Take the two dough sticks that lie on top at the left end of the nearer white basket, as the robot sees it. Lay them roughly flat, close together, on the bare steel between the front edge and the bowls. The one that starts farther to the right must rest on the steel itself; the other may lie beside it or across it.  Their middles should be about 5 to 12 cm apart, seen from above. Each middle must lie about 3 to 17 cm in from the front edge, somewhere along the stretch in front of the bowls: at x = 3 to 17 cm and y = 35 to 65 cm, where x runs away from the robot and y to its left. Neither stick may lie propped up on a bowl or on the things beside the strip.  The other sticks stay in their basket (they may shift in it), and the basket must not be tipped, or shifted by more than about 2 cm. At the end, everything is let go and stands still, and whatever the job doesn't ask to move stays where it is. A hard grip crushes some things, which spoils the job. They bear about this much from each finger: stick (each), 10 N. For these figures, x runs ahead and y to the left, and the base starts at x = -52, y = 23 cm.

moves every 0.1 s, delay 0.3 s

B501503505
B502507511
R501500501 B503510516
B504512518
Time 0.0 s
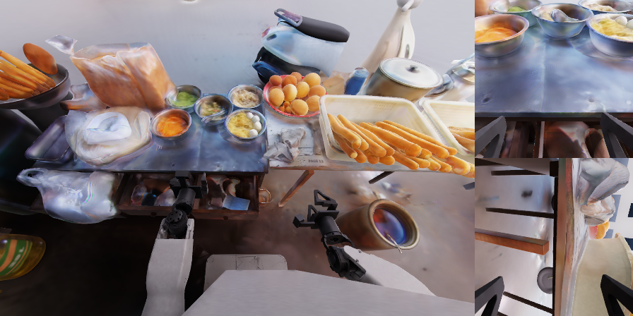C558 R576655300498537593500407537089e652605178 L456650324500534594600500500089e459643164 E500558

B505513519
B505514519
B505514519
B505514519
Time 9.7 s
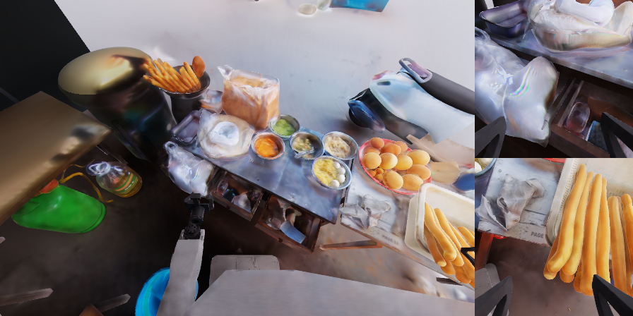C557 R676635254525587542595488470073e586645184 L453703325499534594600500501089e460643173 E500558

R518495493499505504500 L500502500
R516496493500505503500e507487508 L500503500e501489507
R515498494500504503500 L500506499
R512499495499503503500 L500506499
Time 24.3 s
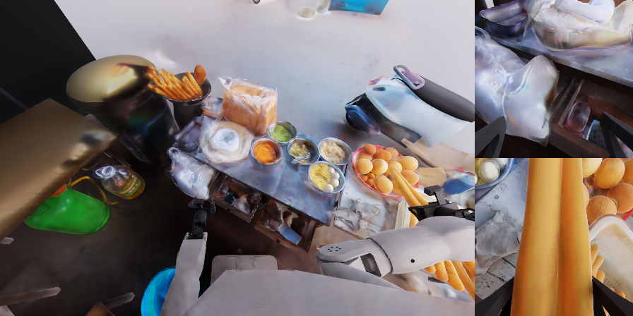C557 R690669300516584552594471518062e576643252 L453720325500534594600500500089e460647180 E500558

R477508513499488500500
R475508517500488500500e499505482
R470508522500488501500e499506479
R468513517498488501500
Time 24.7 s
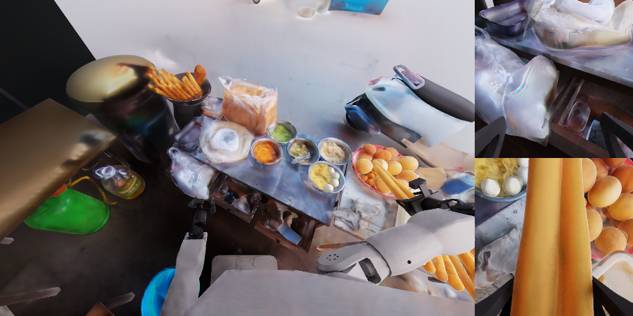C557 R680670308507584554588469536062e574645246 L453720325500534594600500500089e460647180 E500558

R484510504498494501500
R481509507499494501500e502504482
R474510513499492501500e503505478
R469514514498490502500
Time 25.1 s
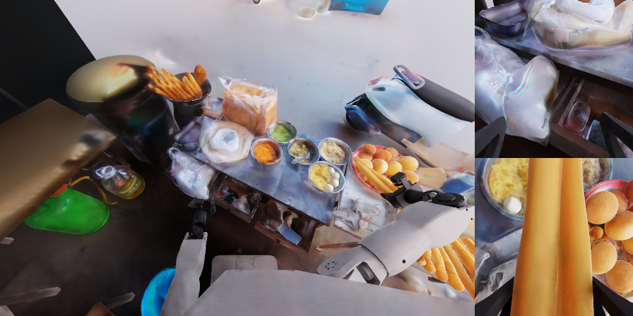C557 R669673317498583555582470548062e574646241 L453720325500534594600500500089e460647180 E500558

R483510504498495501500
R481510506498496502500e504502483
R472512511498494502500e505503479
R467515511498492502500
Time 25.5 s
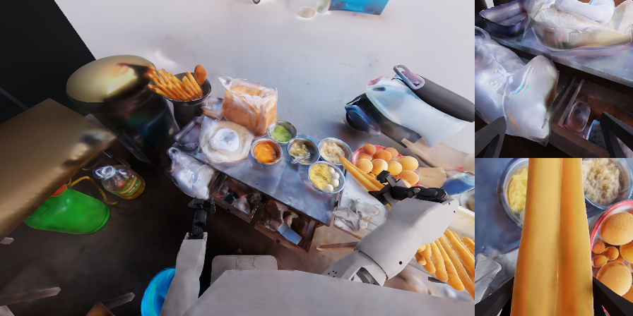C557 R659677322491584553577472557062e574648236 L453720325500534594600500500089e460647180 E500558

R485511502498497501500
R482512504498497502500e504501486
R474513508498496502500e506501483
R467517509498494503500
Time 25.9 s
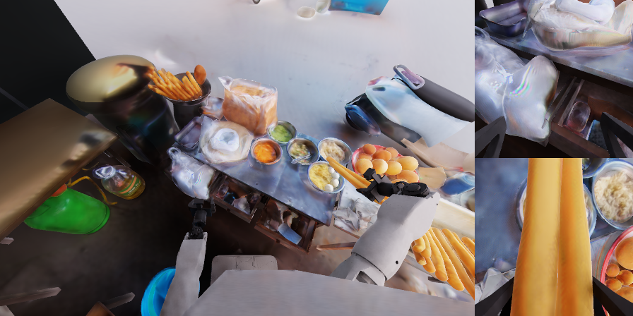C557 R649681327484585550572476565062e574649231 L453720325500534594600500500089e460647180 E500558

R484512502498498502500
R481512504498498502500e504500490
R473513508498496503500e506500488
R465518508498494504500
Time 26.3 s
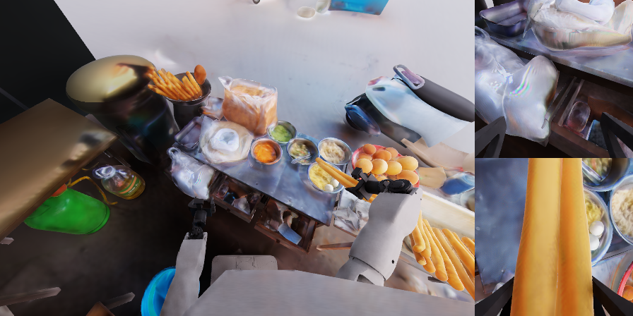C557 R639687330478586547568479570062e575650227 L453720325500534594600500500089e460647180 E500558

R484513502498498502500
R482511505498498501500
R473513509498497502500e504499495
R466516511498495503500e505499494
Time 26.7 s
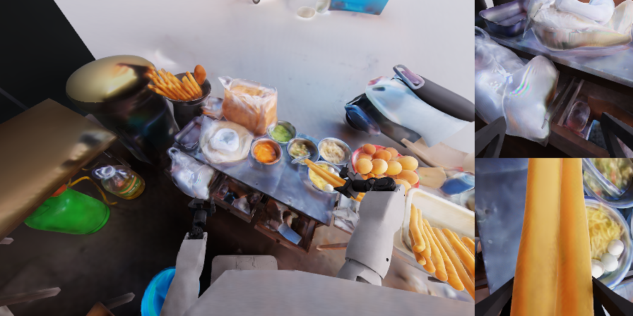C557 R628692333472585544565483574062e575650225 L453720325500534594600500500089e460647180 E500558

R477512505498497503500
R487513501498498502500
R480514505498497502500
R469516510498495502500e502498502
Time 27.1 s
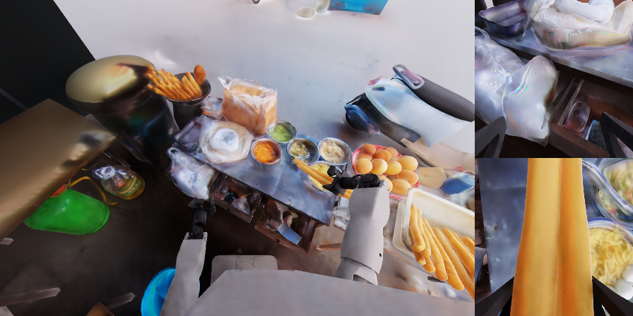C557 R616696338466585541561487578062e575650224 L453720325500534594600500501089e460647180 E500558

R476510508498497502500e505498500
R478510507498497502500
R483513507498498502500
R474514511498496502500
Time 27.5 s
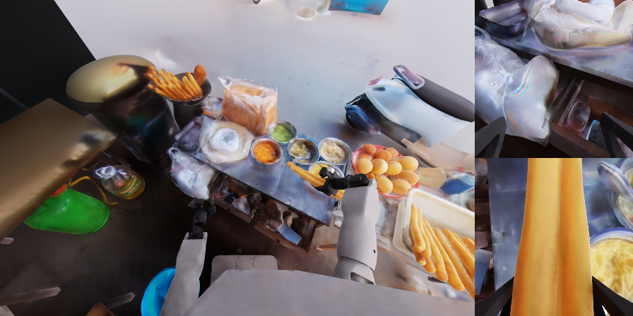C557 R604703339461585535556492582062e575650225 L453720325500534594600500500089e460647180 E500558

R477509510499496502500e501498506
R478510510499497502500e502498506
R477516508499497502500
R476521509498497502500
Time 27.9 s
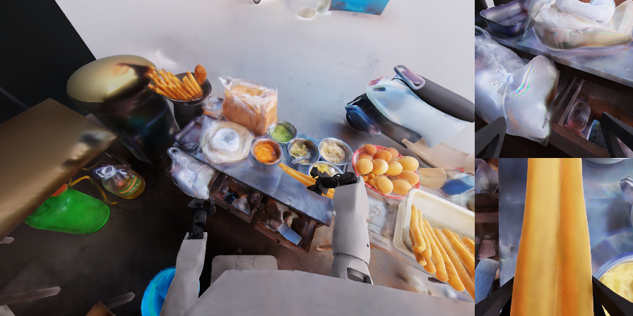C557 R599708341458585532554495584062e575650227 L453720325500534594600500500089e460647180 E500558

R482513508499498502500
R483515510499498501500
R482523510500498501500
R479527512500497501500e503495516
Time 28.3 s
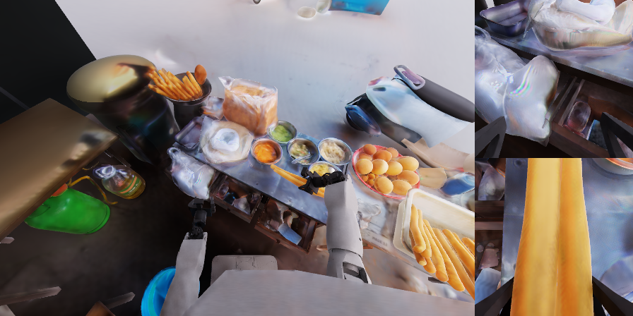C557 R589716344454584527549499587062e574649230 L453720325500534594600500500089e460647180 E500558

R483518507e504496510
R491520505
R501527507
R500531509
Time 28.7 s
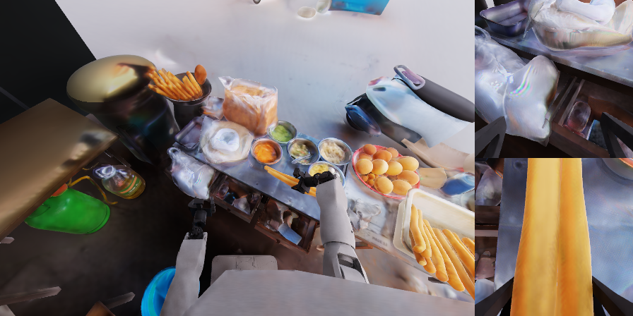C557 R582724347452584526547499588062e573648235 L453720325500534594600500500089e460647180 E500558

R497522505
R500516508
R503514511
R506510516
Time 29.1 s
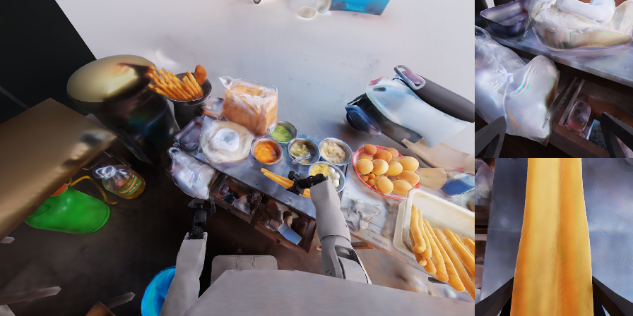C557 R579736348451584526547500588062e574647241 L453720325500534594600500500089e460647180 E500558

R506508514
R504507510
R502503506
R502501505
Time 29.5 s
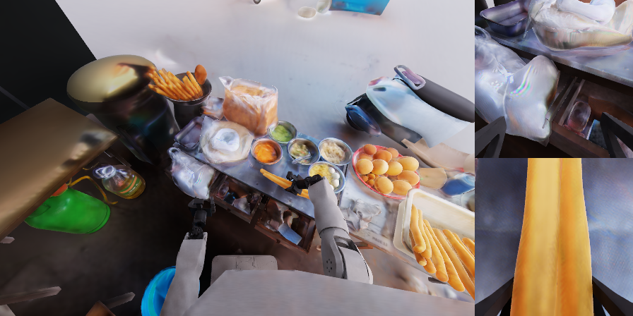C557 R580741352451583526547500588062e575645246 L453720325500534594600500500089e460647180 E500558

R503502506
R505502508
R505501509
R505500510
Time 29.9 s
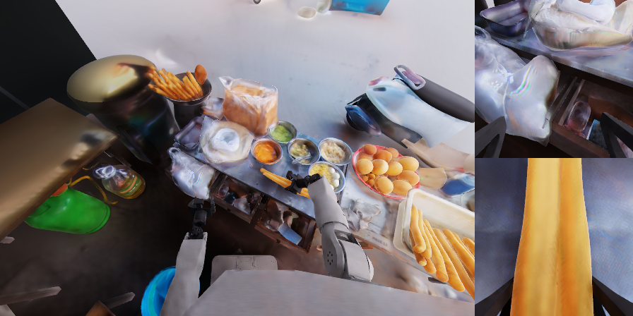C557 R581743353451583526547500588062e577643251 L453720325500534594600500500089e460647180 E500558

R503500507
R502498505
R502498502
hold
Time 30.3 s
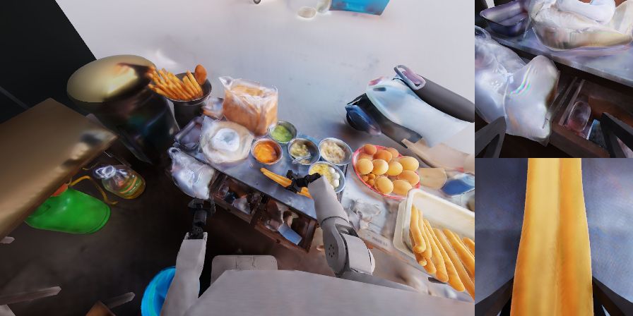C557 R582745356451583526547500588062e578641255 L453720325500534594600500500089e460647180 E500558

hold
R501499500500500500507
R500499500499500500507
R501498501499500500505
R501498501
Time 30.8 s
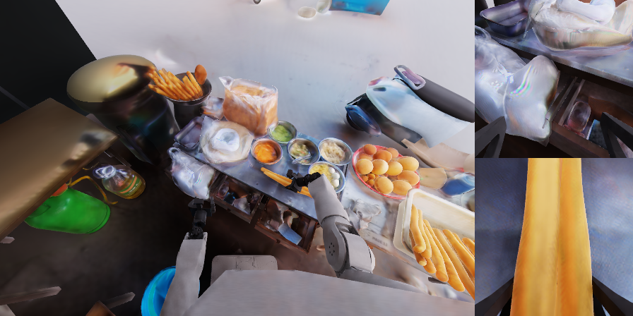C557 R582745356451583526547500588063e578640256 L453720325500534594600500500089e460647180 E500558

R502491500
R503485498
R505474498
R506469494
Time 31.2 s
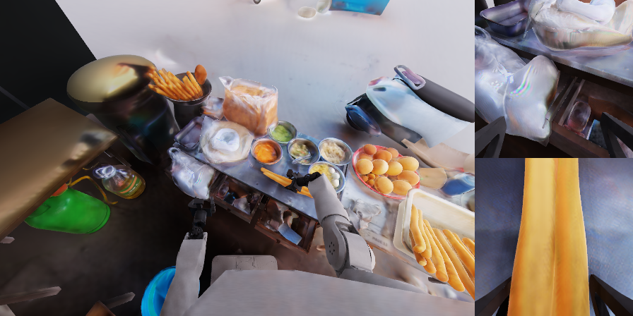C557 R582745357451583526547500588068e578641256 L453720325500534594600500500089e460647180 E500558

R513462488500503500500
R518456484500505500500
R526459477500510500500
R532463473500513500500
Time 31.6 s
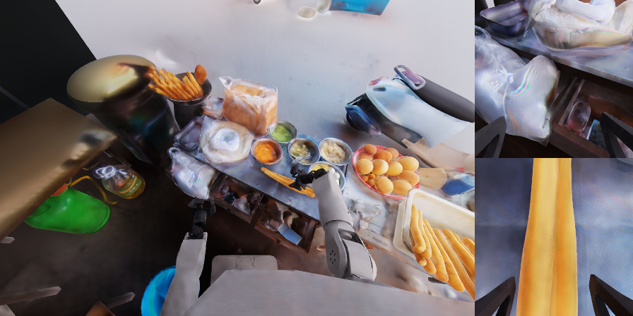C557 R587732356453584526547500588068e578644247 L453720325500534594600500500089e460647180 E500558

R536469468500515499500e505509455
R536472466499516499500e506507456
R537472466499516499500
R541471467499517499500
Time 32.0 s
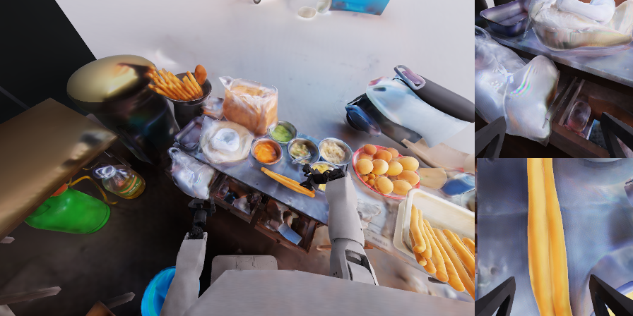C557 R600715348459584534562498579068e579648233 L453720325500534594600500500089e460647180 E500558

R541469469500517499500
R536469469500517499500
R534471469499517500500
R534472468499516500500e503499474
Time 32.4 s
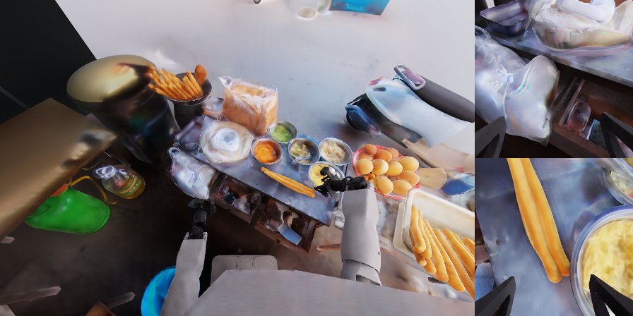C557 R618704336470586542578497562068e580650220 L453720325500534594600500500089e460647180 E500558

R531477473499514500500e505498478
R527481476500512500500
R527482478500512499500
R515487486500507500500
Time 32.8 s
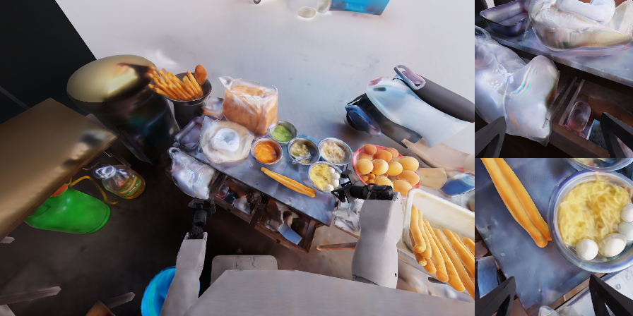C557 R631693325480586547590497543068e580650211 L453720325500534594600500500089e460647180 E500558

R515489486500507500500
R519489483499510500500
R526487477499513500500
R517489484500508500500
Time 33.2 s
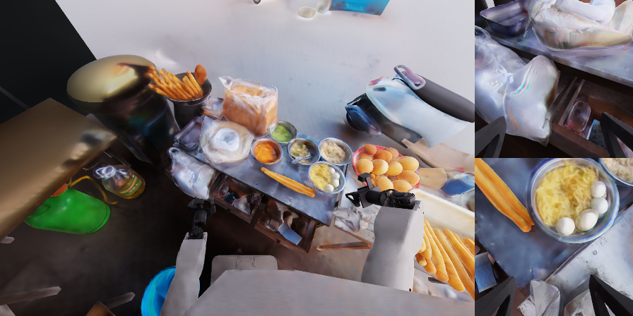C557 R641687320488586549595495532068e581650207 L453720325500534594600500500089e460647180 E500558

R515491485500507500500
R518491482499510501500
R526488477499513500500
R519492483499508500500e492500504
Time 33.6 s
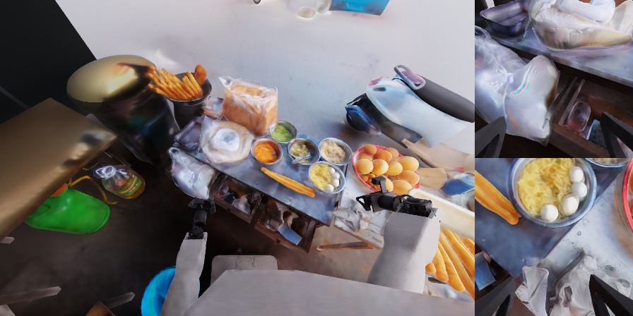C557 R649683313494586550598495520068e581650205 L453720325500534594600500500089e460647180 E500558

R516493485499508500500e490500507
R518492484500510501500
R523489482501512501500
R517492485500508500500
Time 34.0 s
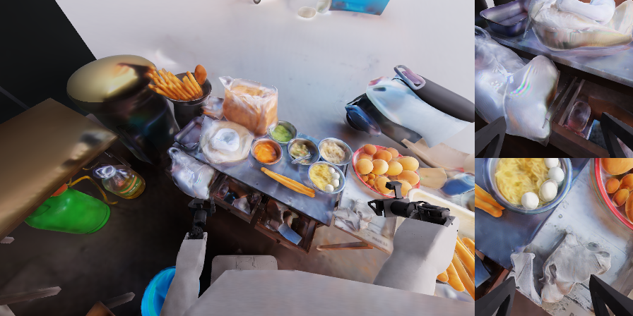C557 R659680305502587549600494506068e581650205 L453720325500534594600500500089e460647180 E500558

R517494485500509500500e492500511
R520494484500511500500e490500516
R526492479500514501500
R514495489500508501500
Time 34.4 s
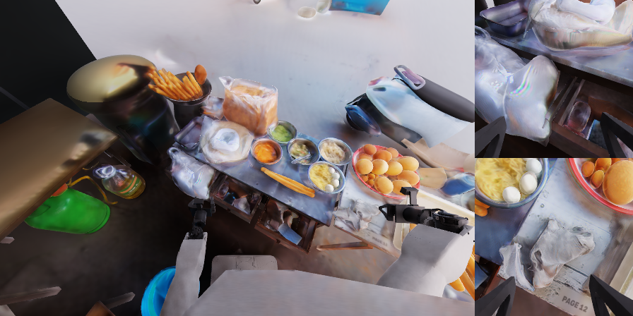C557 R667678298508587548600494493068e579650206 L453720325500534594600500500089e460647180 E500558

R516495487500508500500e495499515
R523494481500510500500e494499521
R529493478500514500500
R513497491501507501500
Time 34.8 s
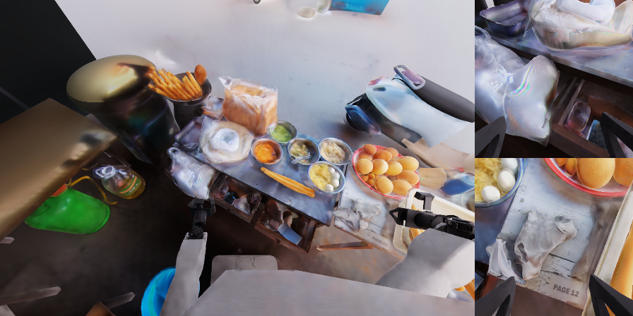C557 R675676292515588546598494479068e578651211 L453720325500534594600500500089e460647180 E500558

R513497490500507501500
R521496483500510500500e498497527
R525496479500512500500e497496534
R518495488501510501500
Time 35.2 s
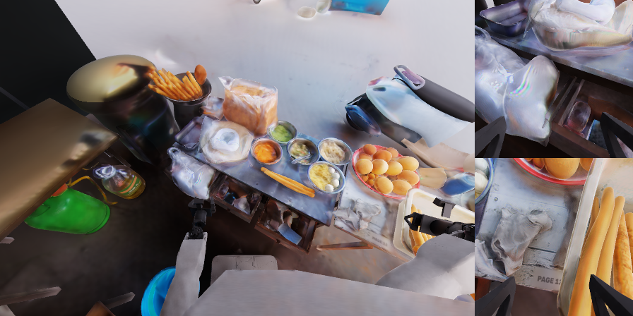C557 R684673285522588543594493466068e578650217 L453720325500534594600500500089e460647180 E500558

R508497499501506502500
R507500496501505502500e497495527
R510500491500505501500e496494531
R509498495501505500500
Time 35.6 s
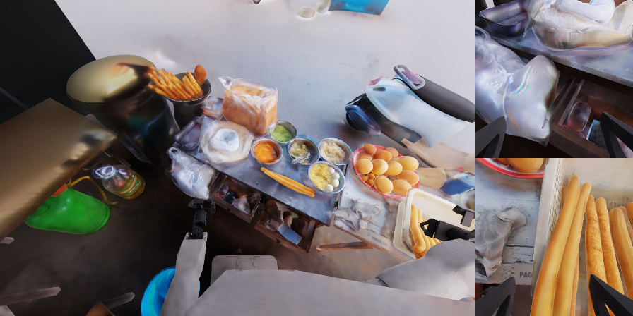C557 R693671278529588539588492453068e578650226 L453720325500534594600500500089e460647180 E500558

R502498505502502501500
R501500501501502501500e496494523
R503501496e496492528
R504500499501503501500
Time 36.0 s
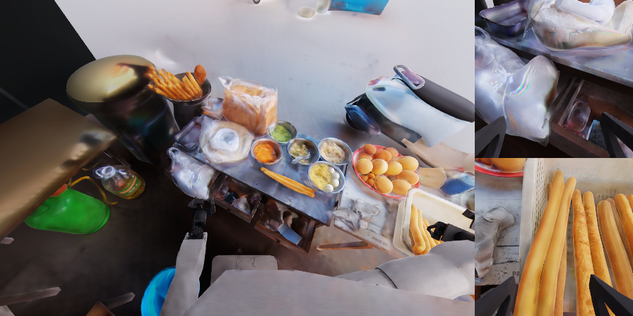C557 R698670274532588536585491448068e578648233 L453720325500534594600500500089e460647180 E500558

R501498506502502501500
R501500501
Re498494516
Re498494516
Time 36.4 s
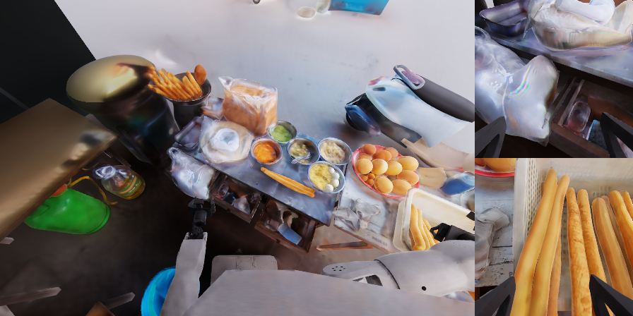C557 R700670272533588535583491445068e577647240 L453720325500534594600500500089e460647180 E500558

R498499504
R496499509
R497501503
hold
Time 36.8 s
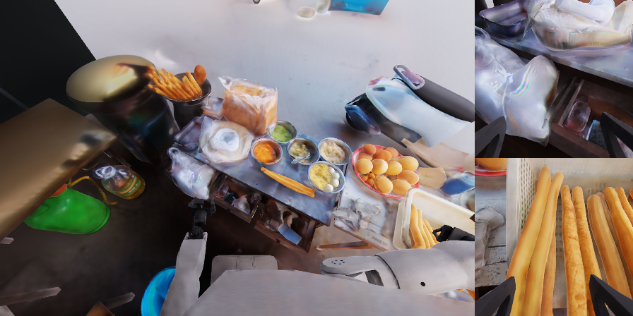C557 R701670270534588534582490443068e577645244 L453720325500534594600500500089e460647180 E500558

hold
hold
hold
hold
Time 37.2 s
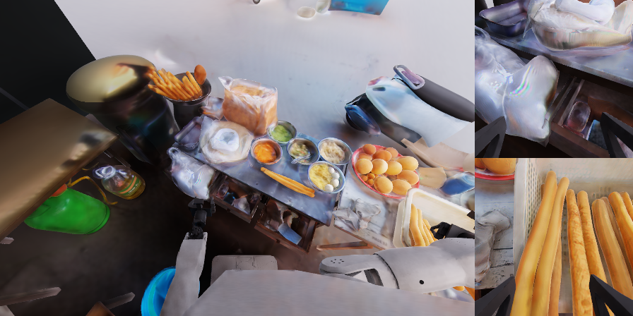C557 R700670272533588535582491444068e577645244 L453720325500534594600500500089e460647180 E500558

hold
R498501500499502502494
R496504500498503504494
R495505500497504505500e498491521
R495505500496505504500e497488529
R494503506498506505500
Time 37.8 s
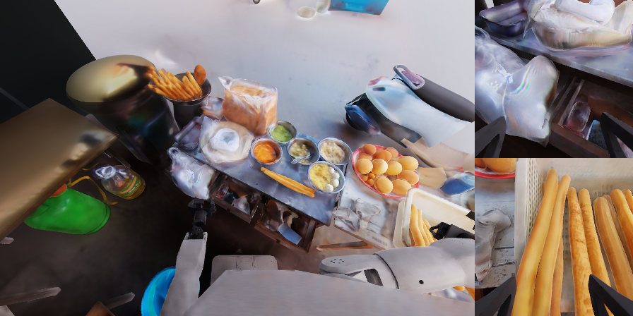C557 R699672272531589533581493442062e577645246 L453720325500534594600500500089e460647180 E500558

R492504509498505506500
R494506503497505506500e499486528
R496505498496505505500e499482535
R495504503497506505500e499480538
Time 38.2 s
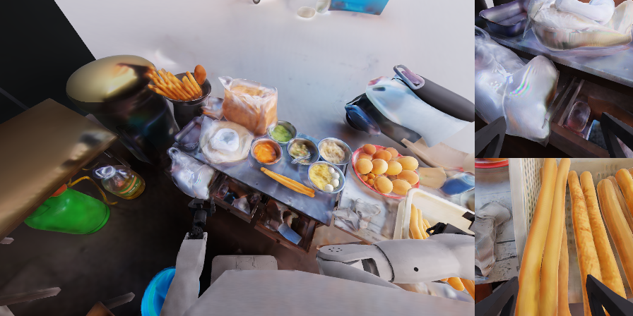C557 R697674273526593528577497437062e576641254 L453720325500534594600500500089e460647180 E500558

R494501512499504504500
R494502509499504504500
R495504500497504504500e501482526
R496504497497504504500e502478532
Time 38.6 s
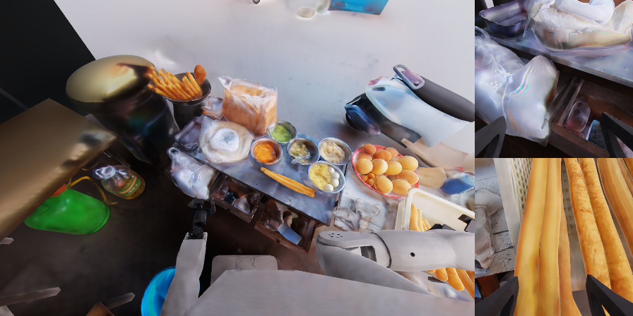C557 R695677272522595521573498431062e576637263 L453720325500534594600500500089e460647180 E500558

R496501505499503504500e503475534
R499504514499501503500
R502513508498500503500
R507521501497499503500e513488512
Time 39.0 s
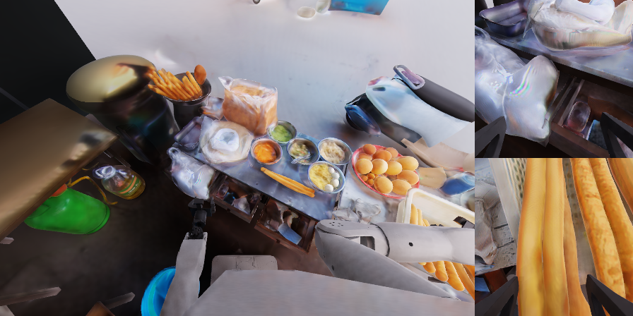C557 R693680268517597515568499427062e576633270 L453720325500534594600500500089e460647180 E500558

R512520497496499503500e519487511
R513519505497497504500
R522507513498494502500
R524507509498495501500
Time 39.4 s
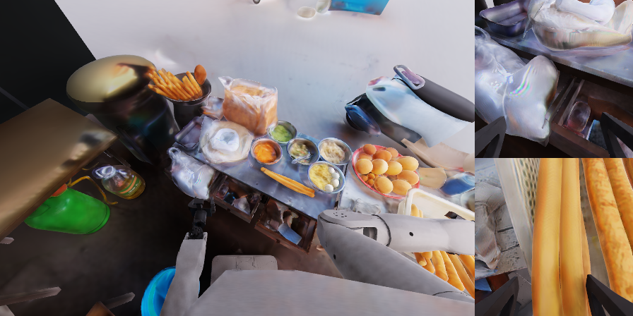C557 R694687271513598512569500427062e579629275 L453720325500534594600500500089e460647180 E500558

R526507505498496501500e529492500
R522509507498497500500e525491501
R518509510
R512504509
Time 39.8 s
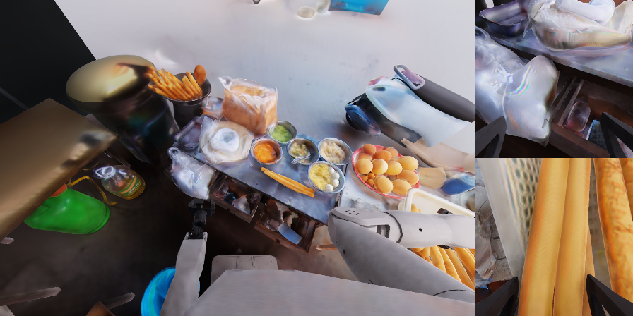C557 R700693276508599510574501433062e588626276 L453720325500534594600500500089e460647180 E500558

R509504509500499500500
R509504508
R509504508
R509501507
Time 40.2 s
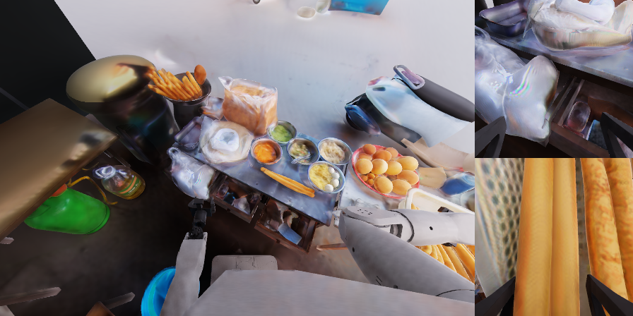C557 R705697278508599508575500434062e594624276 L453720325500534594600500500089e460647180 E500558

R506500505500499500500
R505500505
R506501504
R507501505
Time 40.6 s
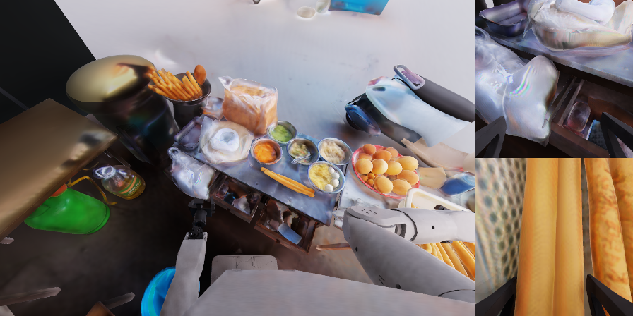C557 R707700281507599508576500435062e597624276 L453720325500534594600500500089e460647180 E500558

R506501506
R505499504
R503497502
R502496501
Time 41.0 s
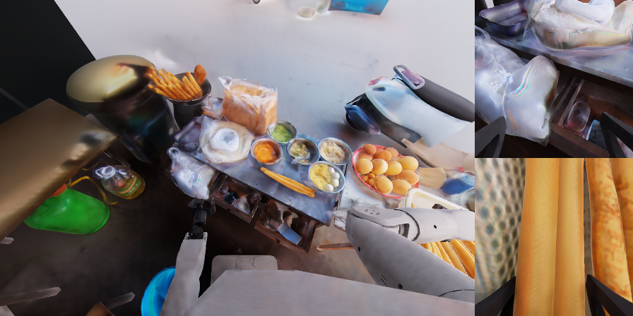C557 R708701282507600507576500435062e599623276 L453720325500534594600500500089e460647180 E500558

R503496500
R503497500
R502497500
R502497501
R501497500
R501498500
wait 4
R500499500500500500489
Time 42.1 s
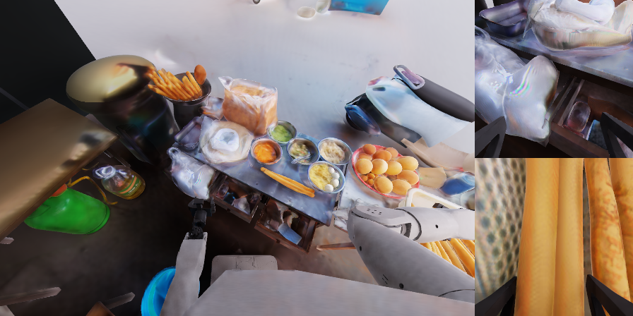C557 R709701283507599508576500435062e600623276 L453720325500534594600500500089e460647180 E500558

R500499500500500500489
R500499500500500500494
hold
hold
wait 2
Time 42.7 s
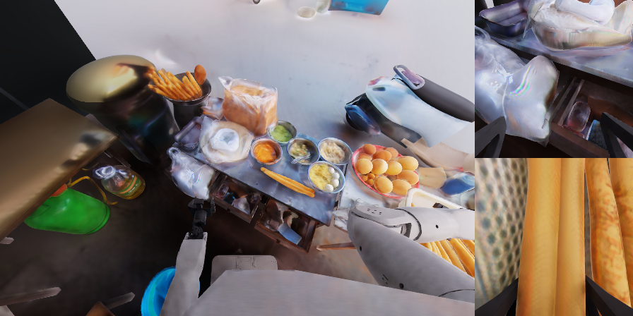C557 R709701283507599508576500435053e600623276 L453720325500534594600500500089e460647180 E500558

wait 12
R500490500501499499500
R500481500
R500470501503498496500
R502462500504498493500
R499463501505495489500
R496468503505492487500
R494473503504491486500
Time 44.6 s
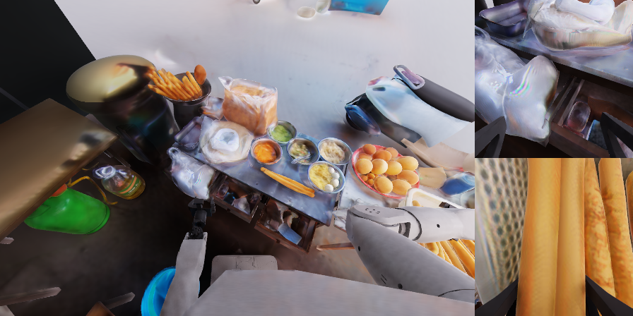C557 R710694282510599510577499436053e597623277 L453720325500534594600500500089e460647180 E500558

R495475500504492485500
R496478497503493486500e474514488
R496479496503493487500e477514486
R497489497501495493500
